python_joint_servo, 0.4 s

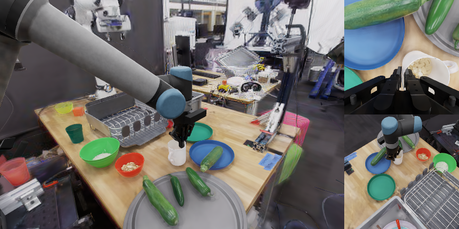R joints -204 -55 96 -129 -91 66, 633 -138 76, -3 0 -100, -100 0 3, 4. Camera 203 -545 495, 62 66 -43, 71 -70 -6
arm.servo_j([-3.558, -0.963, 1.667, -2.250, -1.585, 1.152])
arm.gripper.move(0.004)

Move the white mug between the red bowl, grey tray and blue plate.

arm.servo_j([-3.558, -0.951, 1.674, -2.258, -1.585, 1.152])
arm.gripper.move(0.000)
